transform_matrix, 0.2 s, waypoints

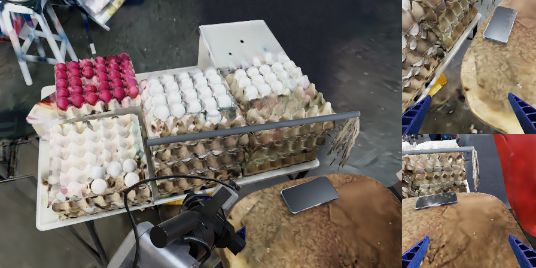R 334 -318 272, 92 26 -29, 26 -97 -3, 103. L 425 151 239, 62 -48 -62, -61 -79 -1, 103. Camera 126 224 953, 60 2 -80, 12 -99 6
right matrix: 0.285 0.260 0.923 0.334 0.051 -0.965 0.256 -0.318 0.957 -0.026 -0.289 0.272; gripper: 0.103
left matrix: 0.486 -0.613 0.623 0.425 -0.384 -0.790 -0.478 0.151 0.785 -0.007 -0.619 0.239; gripper: 0.103

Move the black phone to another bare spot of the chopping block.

left matrix: 0.485 -0.617 0.620 0.432 -0.385 -0.787 -0.482 0.137 0.785 -0.005 -0.619 0.239
